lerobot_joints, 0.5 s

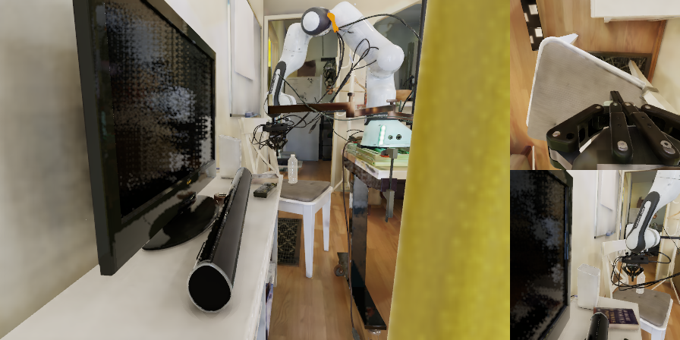R joints -6 41 -22 -125 21 161 50, 433 -293 94, -9 -9 -99, 99 -6 -9, 0. Camera 403 1216 319, 10 -97 -21, -99 -10 0
{"j1.pos": -6.1, "j2.pos": 40.6, "j3.pos": -22.2, "j4.pos": -125.5, "j5.pos": 21.0, "j6.pos": 161.3, "j7.pos": 50.4, "grip.pos": 0}

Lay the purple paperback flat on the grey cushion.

{"j1.pos": 4.7, "j2.pos": 37.4, "j3.pos": -23.6, "j4.pos": -131.8, "j5.pos": 21.4, "j6.pos": 166.6, "j7.pos": 58.2, "grip.pos": 0}
